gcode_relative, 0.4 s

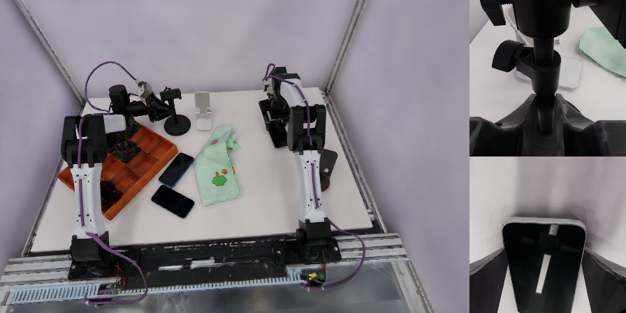R 522 -289 15, 24 4 -97, 17 -99 0, 71. L 557 132 98, 20 -98 -4, -98 -20 -1, 16. Camera -203 -71 835, 57 -4 -82, -7 -100 0

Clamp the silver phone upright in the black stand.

T1 G91 G1 X-7.4 Y9.8 Z34.6 A1.2 B-1.6 C-0.5 S29.7
T2 G91 G1 X0.0 Y0.0 Z0.0 A0.0 B0.0 C0.0 S0.0
